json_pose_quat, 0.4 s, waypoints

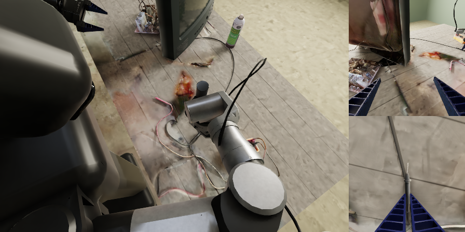R 390 -76 15, 16 4 -99, 25 -97 0, 10. L 242 517 238, 84 -46 -29, -48 -88 0, 103. Camera 171 -216 712, 21 35 -91, 86 -51 0
{"right": {"position": [0.390, -0.076, 0.015], "rotation": [0.012, -0.989, -0.124, -0.081], "gripper": 0.010}, "left": {"position": [0.242, 0.517, 0.238], "rotation": [0.150, 0.778, -0.199, 0.577], "gripper": 0.103}}

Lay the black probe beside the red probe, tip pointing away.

{"right": {"gripper": 0.026}, "left": {"position": [0.276, 0.487, 0.215], "rotation": [0.132, 0.817, -0.059, 0.559], "gripper": 0.092}}
